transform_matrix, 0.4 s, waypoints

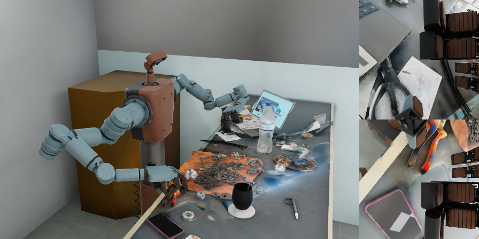R 293 -476 63, 3 1 -100, -99 -14 -3, 67, tips -73 -65 114, -90 -144 119, -67 -157 116, -14 -82 61, 5 -92 52. L 370 320 62, 23 -4 -97, 19 -98 9, 79, tips -75 67 113, -90 157 115, -66 168 113, -12 82 61, 8 92 54. Base. Head -6 49. Camera 770 -1669 850, -32 88 -34, 94 34 0
right matrix: 0.136 -0.990 0.032 0.293 -0.991 -0.135 0.008 -0.476 -0.004 -0.033 -0.999 0.063; gripper: 0.067; thumb: -0.073 -0.065 0.114; index: -0.090 -0.144 0.119; middle: -0.067 -0.157 0.116; ring: -0.014 -0.082 0.061; little: 0.005 -0.092 0.052
left matrix: 0.954 0.195 0.228 0.370 0.210 -0.977 -0.043 0.320 0.214 0.089 -0.973 0.062; gripper: 0.079; thumb: -0.075 0.067 0.113; index: -0.090 0.157 0.115; middle: -0.066 0.168 0.113; ring: -0.012 0.082 0.061; little: 0.008 0.092 0.054
base: 0.000 0.000 0.000
head: -0.098 0.849

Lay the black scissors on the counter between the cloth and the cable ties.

right matrix: 0.135 -0.990 0.034 0.293 -0.991 -0.135 0.008 -0.476 -0.004 -0.034 -0.999 0.063; gripper: 0.070; index: -0.090 -0.143 0.119; middle: -0.067 -0.156 0.116; ring: -0.014 -0.082 0.062; little: 0.005 -0.092 0.053
left matrix: 0.948 0.304 0.094 0.354 0.307 -0.952 -0.010 0.390 0.086 0.038 -0.996 0.063; gripper: 0.081; thumb: -0.074 0.066 0.113; index: -0.090 0.156 0.115
base: 0.000 0.000 0.004
head: -0.100 0.848
